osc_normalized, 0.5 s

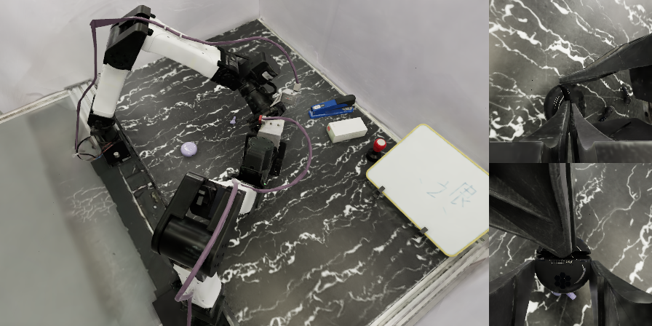R 354 -53 79, 71 59 -40, 64 -77 -1, 50. L 371 -42 100, 8 -85 -53, -76 -39 52, 0. Camera 13 -445 831, 30 45 -84, 83 -56 0

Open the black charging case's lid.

[0.004, 0.002, 0.003, 0.004, -0.005, 0.002, 0.85, 0.064, 0.045, 0.095, -0.004, 0.007, 0.007, 1.00]
